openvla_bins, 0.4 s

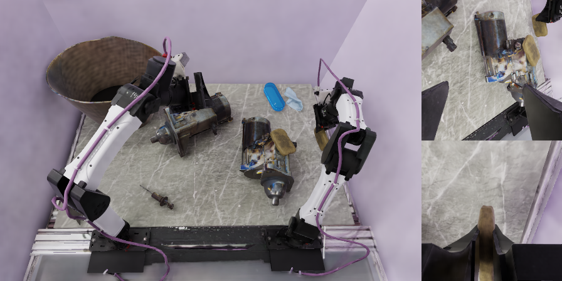R 452 -48 1062, -4 24 97, 99 -11 7, 11. L -35 -110 784, 58 -19 79, 80 -5 -60, 88. Camera 960, 3 -52 -86

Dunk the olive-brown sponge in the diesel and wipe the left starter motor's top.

112 88 66 144 121 153 12 128 128 128 128 128 128 254
